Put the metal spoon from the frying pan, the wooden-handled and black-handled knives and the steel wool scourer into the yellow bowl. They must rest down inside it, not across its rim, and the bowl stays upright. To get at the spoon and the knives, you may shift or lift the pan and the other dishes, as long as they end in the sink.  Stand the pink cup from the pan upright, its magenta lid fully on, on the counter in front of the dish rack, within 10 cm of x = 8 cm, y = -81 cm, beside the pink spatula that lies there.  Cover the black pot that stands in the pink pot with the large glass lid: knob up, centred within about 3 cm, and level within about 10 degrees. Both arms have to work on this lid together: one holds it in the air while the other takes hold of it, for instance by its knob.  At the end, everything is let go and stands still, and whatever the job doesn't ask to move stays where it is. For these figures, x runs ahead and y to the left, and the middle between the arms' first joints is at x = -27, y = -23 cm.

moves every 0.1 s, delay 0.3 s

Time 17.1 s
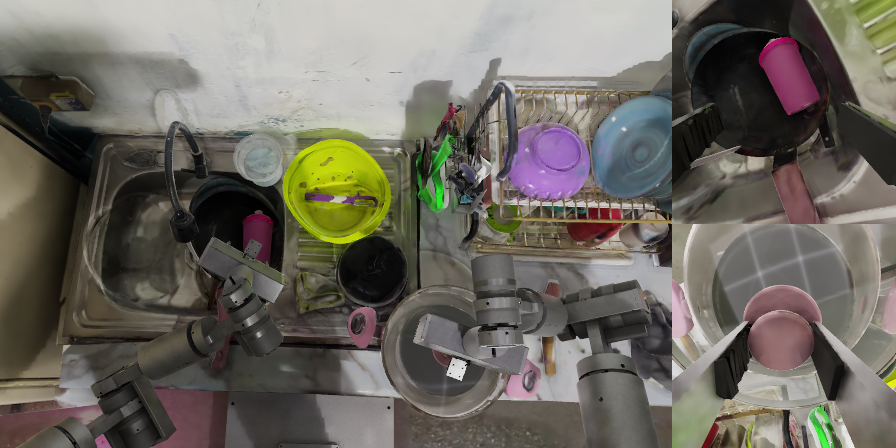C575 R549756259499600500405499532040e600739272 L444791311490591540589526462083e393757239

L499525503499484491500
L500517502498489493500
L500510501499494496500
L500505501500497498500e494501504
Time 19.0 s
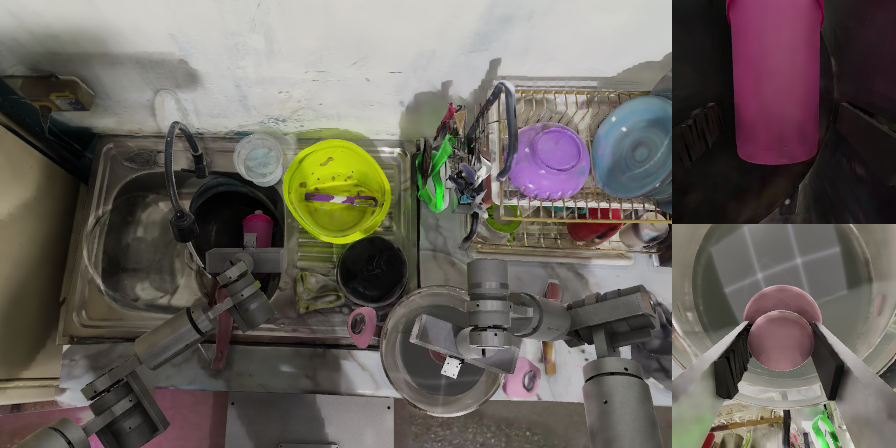C575 R549764260501600501406500533040e605742270 L445820319500594533600499501083e387760239

R500501500500500499532 L499501501500500500460
R500500500500499500519 L500500500500500500460
L500500500500500500460
L500500500500500500460
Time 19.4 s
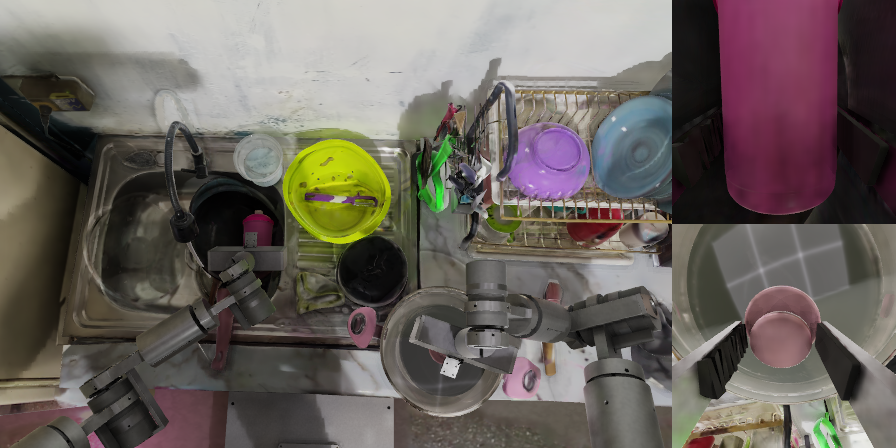C575 R549766260501600501406501533061e606743269 L445824320500594533600500501066e387760240

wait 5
R500494500
R500488500
R498479501499503502500e486495504 L501494498
R497472503498506503500e485492506 L501489496
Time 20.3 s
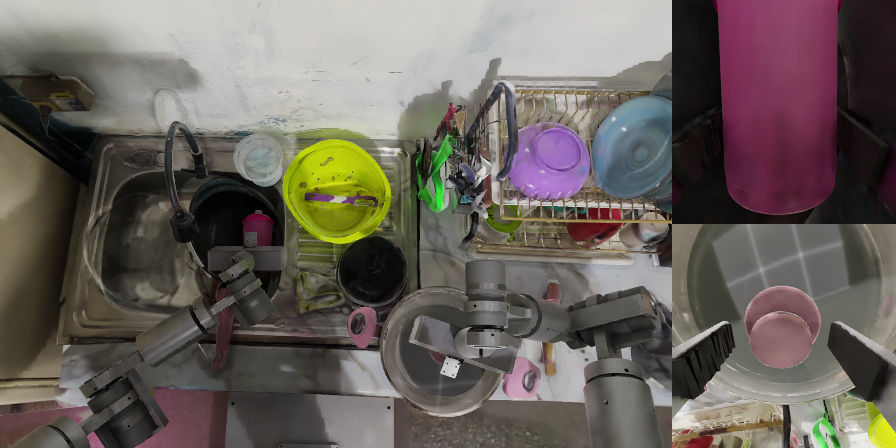C575 R549765260501600501405501532071e605742269 L445824320500594533600500501066e387760240

R495477507495511508500 L503478492
R494482510493516512500 L504468488e499498503
R495485512491521513526 L505465487e499498504
R494485514489523515526 L504465488
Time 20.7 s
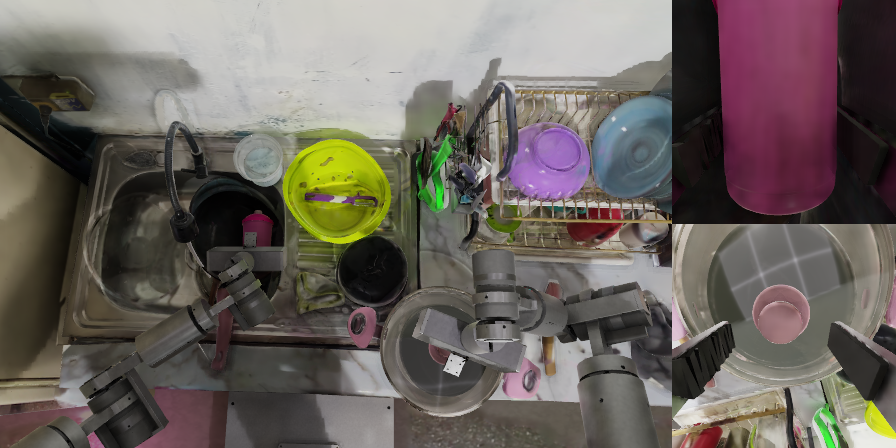C575 R548756261497600498408498539071e602740271 L445820319500594533600500501066e387760240

R495486515489523516505 L504476492
R495486515490523515500 L503485495
R496488512491520512500 L502492497
R497491509493516511500 L501498500
